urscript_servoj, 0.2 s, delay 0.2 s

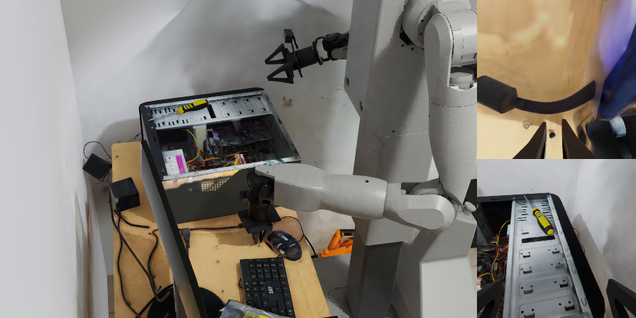R joints 56 0 -17 142 -13 -17 3, 291 -333 276, 93 -12 -35, -13 -99 1, 89. L joints -3 14 -22 -98 -77 33 89, 416 129 16, 1 -1 -100, -99 -15 -1, 13. Camera 710 1478 1378, -14 -78 -62, -98 17 0
servoj([0.9802, -0.0033, -0.2971, 2.4780, -0.2228, -0.3021, 0.0523]) # right
rq_move(2) # right
servoj([-0.0512, 0.2526, -0.3924, -1.7144, -1.3520, 0.5677, 1.5526]) # left
rq_move(217) # left

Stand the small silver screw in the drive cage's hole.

servoj([-0.0521, 0.2637, -0.3964, -1.7148, -1.3496, 0.5760, 1.5476]) # left
rq_move(215) # left
